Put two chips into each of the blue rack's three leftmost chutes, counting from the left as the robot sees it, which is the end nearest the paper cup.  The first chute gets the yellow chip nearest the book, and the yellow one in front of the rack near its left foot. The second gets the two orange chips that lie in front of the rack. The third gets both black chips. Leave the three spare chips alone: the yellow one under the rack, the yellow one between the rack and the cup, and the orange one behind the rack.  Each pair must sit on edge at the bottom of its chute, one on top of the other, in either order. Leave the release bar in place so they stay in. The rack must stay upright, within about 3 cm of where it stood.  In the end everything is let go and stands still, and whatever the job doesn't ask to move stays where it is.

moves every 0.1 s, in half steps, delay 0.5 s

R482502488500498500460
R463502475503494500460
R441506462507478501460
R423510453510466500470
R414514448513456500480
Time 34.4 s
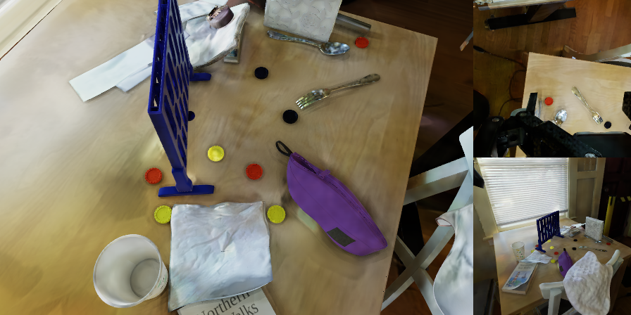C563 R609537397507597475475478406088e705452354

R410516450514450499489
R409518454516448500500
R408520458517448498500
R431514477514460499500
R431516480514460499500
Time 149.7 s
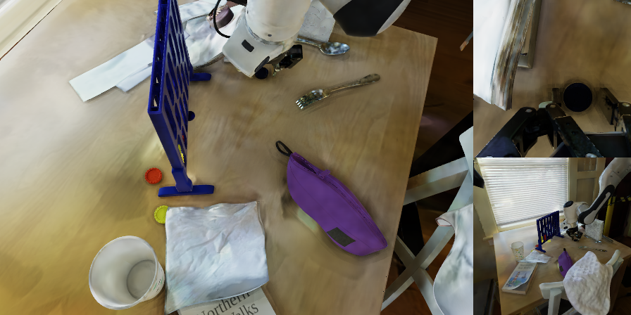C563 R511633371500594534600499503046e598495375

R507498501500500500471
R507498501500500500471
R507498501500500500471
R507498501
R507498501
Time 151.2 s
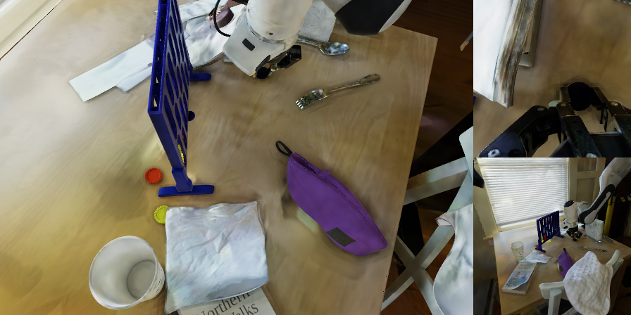C563 R511632371499594534600500504029e599493375

R522406469467540522490
R516408461465540523490
R508408458467540525490
R504408457468540523490
R498410455468540523490
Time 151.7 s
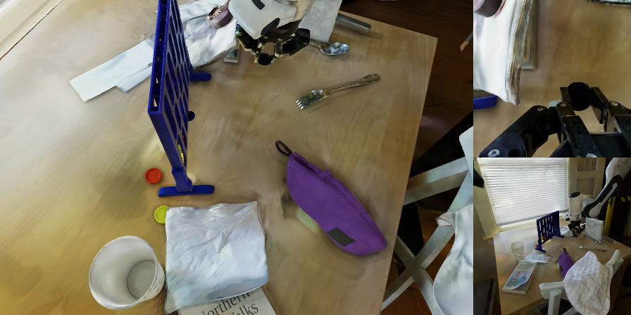C563 R511620370491597524599512489029e605483378

R491410454468540523490
R485412452468540523490
R482414452470540524490
R478416451470538524490
R474418450470538524490
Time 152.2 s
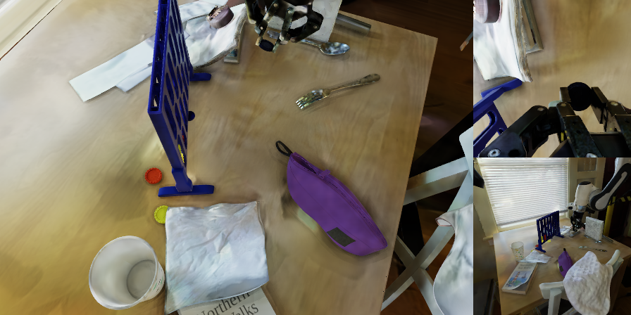C563 R511605363477597508589524462029e614472380

R469420449470540524490
R465422448470540524490
R461426450470540524490
R457430452470540524490
R455434453471540523490
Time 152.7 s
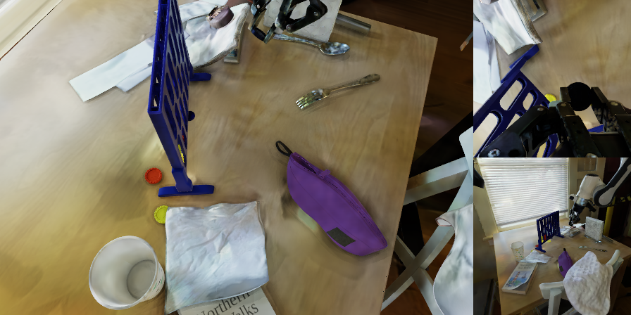C563 R506591355460592496572528437029e620466377

R453436454473540524490
R450440454473540524490
R445442453471540526490
R443448453471540526490
R441458455471540526490
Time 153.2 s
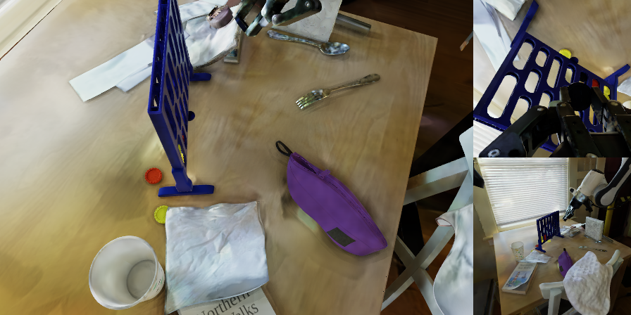C563 R498579345443582489550523416029e621463369

R440476459473538527490
R441488462474538525490
R438504468483526517490
R435514473492516509490
R433516481499508504490
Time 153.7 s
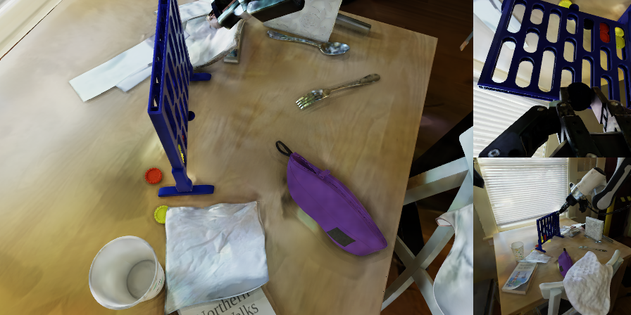C563 R490567336428568491524511403029e620462350

R434514490503504503490
R441516490
R449518490
R454520491
R456520490
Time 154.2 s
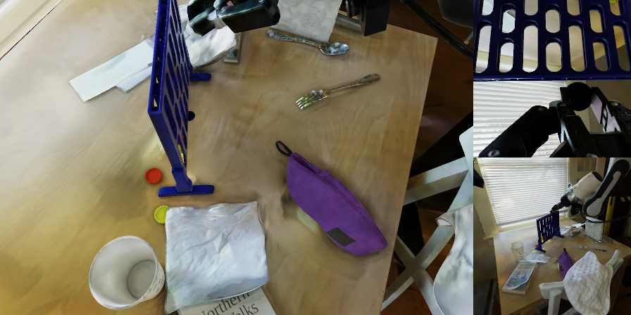C563 R483564329419558495506499400029e618467335

R458522492501504496490
R459522490501504496490
R465522492502504494490
R471522494502504494490
R475522495502504494490
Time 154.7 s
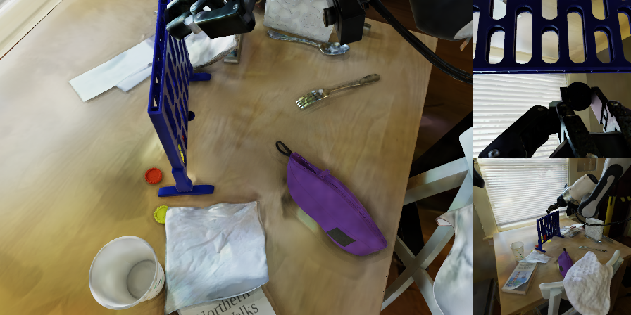C563 R477564327417556495506499400029e615471333

R478520495501504493490
R480520496501504493490
R481520495502504494490
R482516493
R487514494
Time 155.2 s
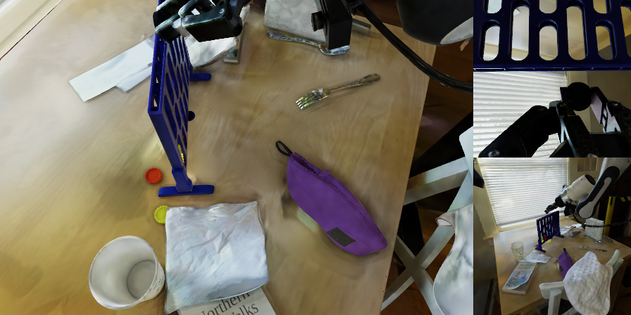C563 R474564326417555495505499400029e614473332

R493508497
R497502500
R500498503
R502496504
R503496503
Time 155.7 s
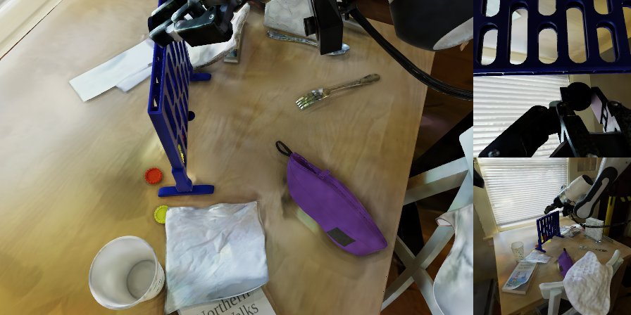C563 R472566326418557497503499400029e613474332

R504498501
R504498498
R504498498
R504498501
R504498501
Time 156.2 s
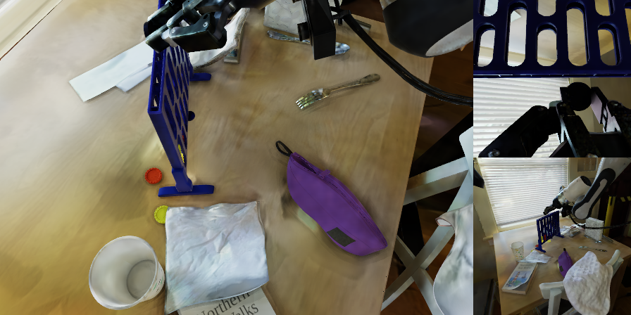C563 R471567326418557498503500400029e612476331

R504498501
R504498501
R504498501
R504498501
R504498501
R504498501
R504500501
R504502501
R504502501
R501504498
R498504499
R498506499
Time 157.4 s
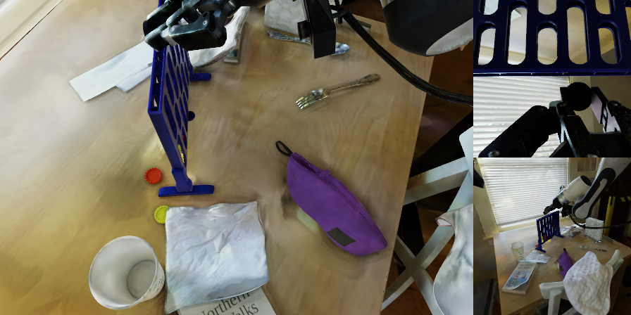C563 R471566326418557498503500400029e612476331

R497508500
R497508500
R496510499
R496510499
R493512499
R492512501
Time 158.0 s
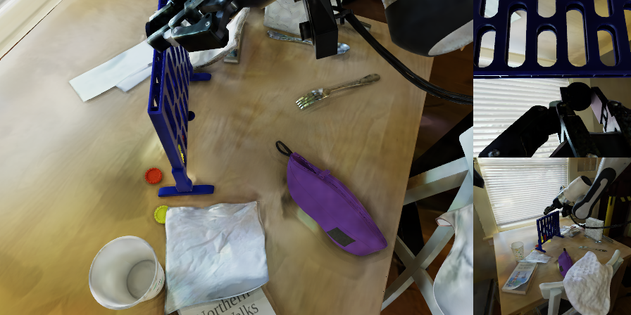C563 R472567326418557497503500400029e612475331

R490512500
R490514500
R490514500
R490514500
R490514500
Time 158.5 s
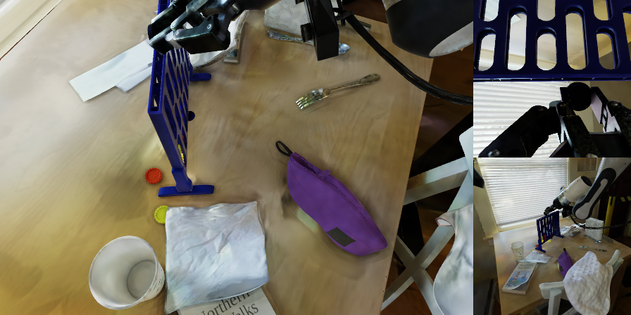C563 R472567326419558497503500400029e612475332

R490512500
R490510500
R490510500
R490510500
R493508499
R494508501
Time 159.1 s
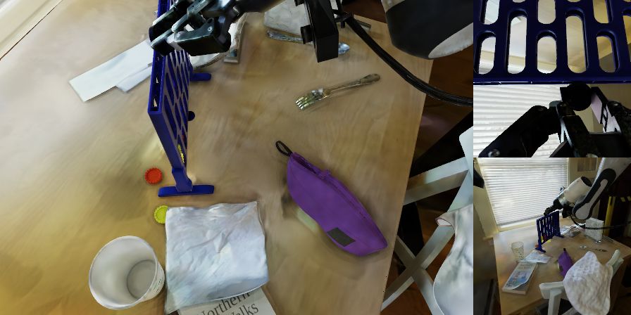C563 R472568326419558497503500400029e612476332

R497502500
R497496500
R500496500
R500496500
R500496500
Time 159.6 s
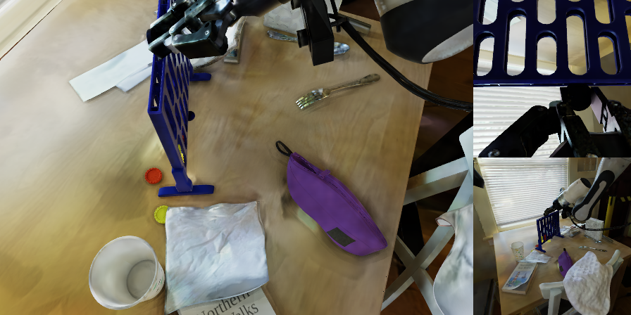C563 R471570326418557497503500400029e611477331

R500496500
R500496500
R500496500
R500496500
R500496500
R500496500
R500496500
R500496500
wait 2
R501498498498500499521
R503498500498500499521
R503498500498500499521
R503500500498498499514
R503500500498498499505
hold
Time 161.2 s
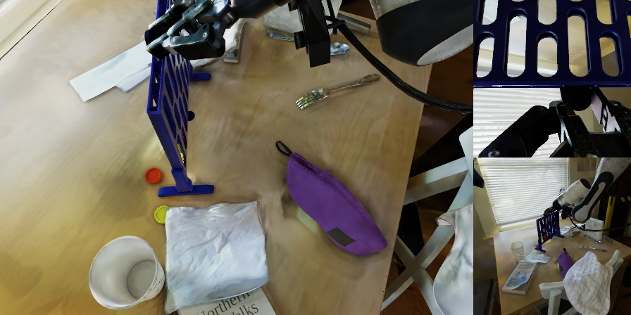C563 R471570326418557497503500400029e610478331

hold
hold
R503500497
R503500497
R503500497
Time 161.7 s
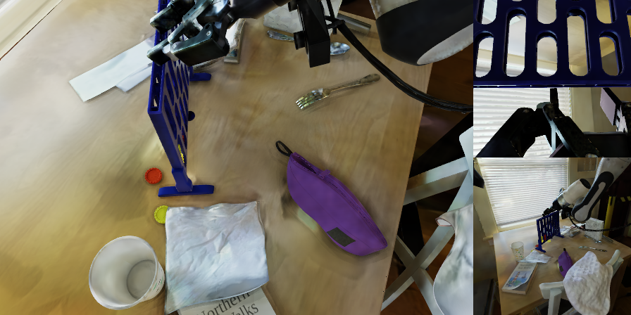C563 R471570326418557497503500400050e610478331

hold
R503494500
R502486501
R503474503
R503466503
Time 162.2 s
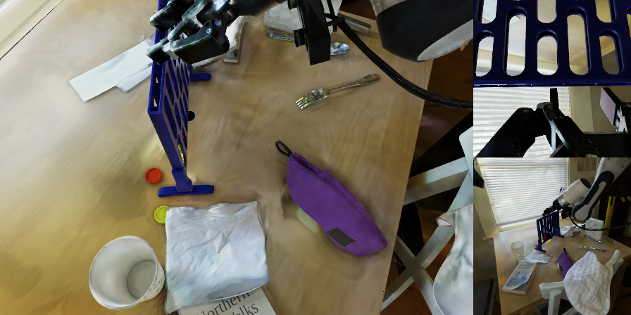C563 R471569326418557496504499400050e610477332

R523456503
R546450504
R576456505
R599462505
R607468507
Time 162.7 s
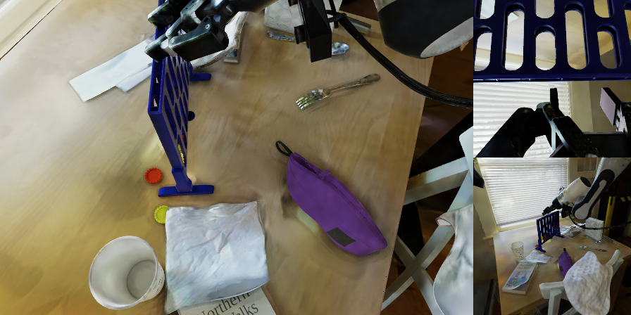C563 R470567325418557496504499400050e611476333

R591476509
R582482513503502503538
R573486515503502503538
R564488516503502505536
R554488516503502505527
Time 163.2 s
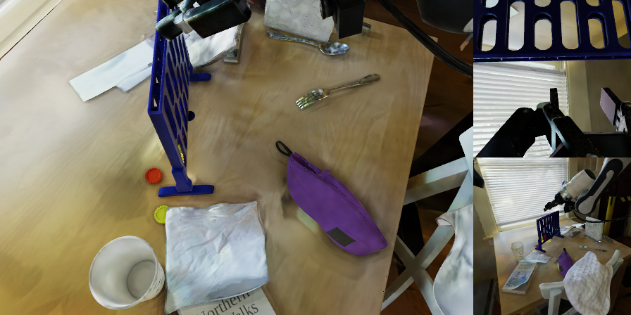C563 R477559325418558496504499400050e617469334

R544488515502502507517
R537486515502502507508
R531486515502502507500
R529486516502502507500
R527486514502502507500
